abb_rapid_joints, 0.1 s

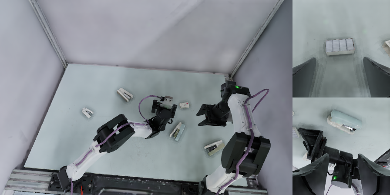R joints -9 101 88 -79 -12 78, 313 -283 160, 0 21 -98, -100 -5 -1, 49. L joints -53 146 91 39 -42 -10, 459 -119 29, 97 -16 -20, -17 -99 -1, 80. Camera -84 -28 938, 54 2 -84, 7 -100 2
T_ROB_R: MoveAbsJ [-8.6,100.9,87.6,-79.2,-12.0,77.9], vmax, fine, tool0;
T_ROB_R: g_MoveTo 49.3;
T_ROB_L: MoveAbsJ [-53.0,145.9,90.7,39.3,-42.2,-9.7], vmax, fine, tool0;
T_ROB_L: g_MoveTo 79.5;

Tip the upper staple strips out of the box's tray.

T_ROB_R: MoveAbsJ [-8.6,101.0,87.6,-79.2,-12.0,77.9], vmax, fine, tool0;
T_ROB_R: g_MoveTo 50.0;
T_ROB_L: MoveAbsJ [-53.3,147.4,92.7,40.7,-44.5,-10.0], vmax, fine, tool0;
T_ROB_L: g_MoveTo 80.3;
